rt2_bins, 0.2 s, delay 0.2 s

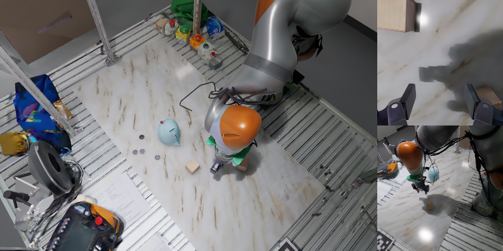R 498 162 80, 0 0 -100, -98 -19 0, 67. Camera 842 320 1121, -31 -33 -89, -76 65 2

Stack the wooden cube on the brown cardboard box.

0 135 118 127 127 129 123 57
